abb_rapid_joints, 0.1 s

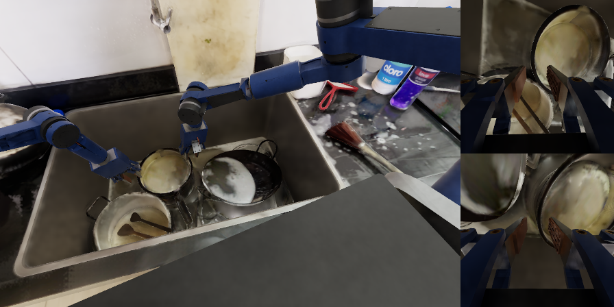R joints -13 89 -48 -92 -53 58, 544 -66 -180, 13 17 -98, -4 98 17, 32. L joints 15 66 -65 93 -52 119, 515 158 -161, 17 -14 -97, 9 -98 16, 32. Torso joints 39. Base. Head -21 55. Camera 17 -23 532, 54 -21 -81, -38 -92 -1
T_ROB_R: MoveAbsJ [-13.3,88.6,-47.5,-91.8,-53.5,57.8], vmax, fine, tool0;
T_ROB_R: g_MoveTo 32.4;
T_ROB_L: MoveAbsJ [15.1,65.8,-65.0,93.1,-51.7,119.4], vmax, fine, tool0;
T_ROB_L: g_MoveTo 32.0;
Set_torso [39.3];
Set_base [0.0,0.0,0.0];
Set_head [-21.0,55.1];

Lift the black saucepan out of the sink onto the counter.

T_ROB_R: g_MoveTo 33.1;
T_ROB_L: MoveAbsJ [15.1,64.8,-64.7,91.8,-50.7,121.8], vmax, fine, tool0;
T_ROB_L: g_MoveTo 33.6;
Set_base [0.0,-0.1,0.0];
Set_head [-20.9,55.0];
